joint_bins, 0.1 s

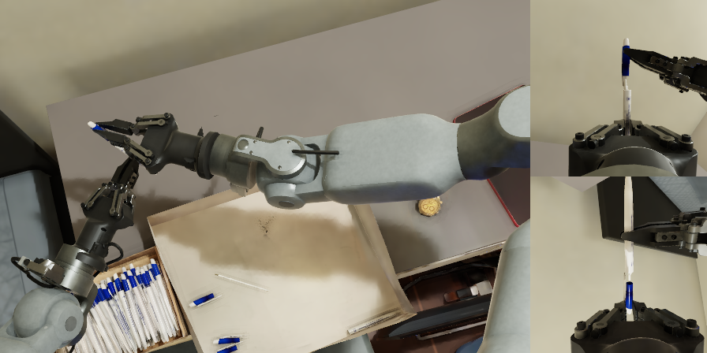R joints 15 51 -86 98 -99 -23 -12, 552 109 296, 58 80 -17, -80 59 9, 11. L joints 24 -35 54 -94 -85 -30 8, 519 79 213, 76 -65 -4, -55 -67 50, 9. Camera 152 -24 1248, 25 -8 -96, -32 -95 0

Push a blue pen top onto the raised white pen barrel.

128 128 128 128 128 128 128 0 128 128 128 128 128 128 128 0
